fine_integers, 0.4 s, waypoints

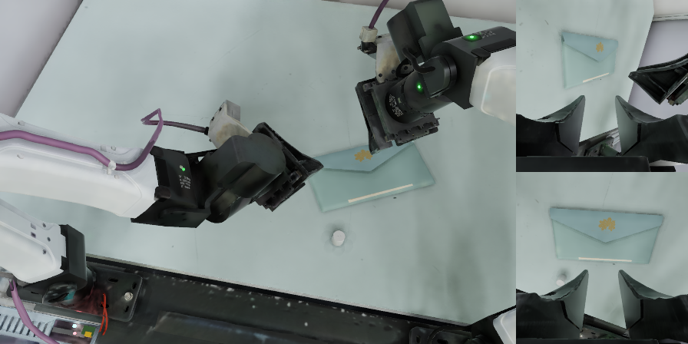R 291 -134 122, 35 20 -92, 50 -87 0, 40. L 212 -15 117, 75 -41 -51, 30 -48 82, 40. Camera -126 -5 689, 49 9 -87, 18 -98 0
29050,-13431,12235,-28771,-7680,-6073,4017,21219,-1483,11675,20483,8507,7887,3963

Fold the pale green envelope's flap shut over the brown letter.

done
